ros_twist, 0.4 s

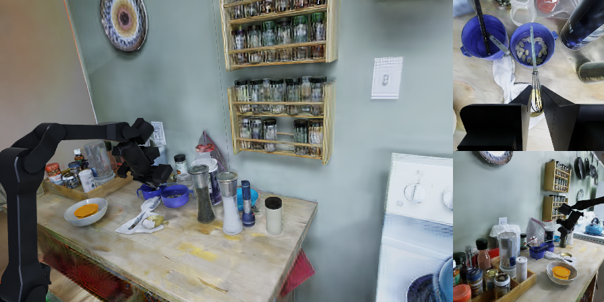R 446 71 129, 41 7 -91, 16 -99 0, 9. Camera -83 -604 533, 77 53 -35, 53 -84 -10

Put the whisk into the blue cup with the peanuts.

twist: {linear: {x: 0.009, y: -0.001, z: -0.059}, angular: {x: 0.00, y: -0.01, z: 0.00}}
gripper: {position: 0.002}
